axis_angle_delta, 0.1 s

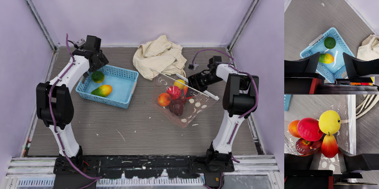R 372 -258 39, 16 62 -77, 58 -69 -44, 58. L 460 251 151, 58 26 -77, 57 -80 16, 88. Camera -181 16 943, 52 -1 -86, -1 -100 0

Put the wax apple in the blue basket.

right position: -0.1 0.0 0.3; rotation: -0.18 0.98 0.02 0.3; gripper: 3.9
left position: -0.1 -0.3 0.2; rotation: -0.63 0.34 -0.70 0.8; gripper: 8.9
